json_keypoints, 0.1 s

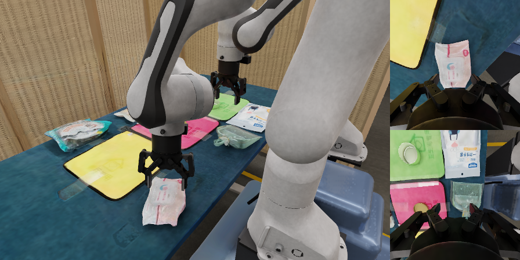R 339 -80 150, 0 -1 -100, -100 6 0, 79. L 282 337 58, -10 20 -97, -86 -50 -2, 85. Camera -68 691 520, 51 -70 -50, -81 -59 0
{"right": {"points": [339.5, -78.4, 270.1, 388.8, -82.8, 150.0, 289.9, -76.9, 150.1]}, "left": {"points": [293.7, 313.1, 174.6, 236.7, 310.8, 56.7, 327.2, 363.7, 58.5]}}

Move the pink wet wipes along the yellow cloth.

{"right": {"points": [348.1, -114.5, 286.0, 398.3, -116.1, 166.1, 298.2, -113.1, 165.9]}, "left": {"points": [301.6, 316.1, 160.6, 241.3, 315.0, 44.3, 331.9, 368.0, 44.2]}}
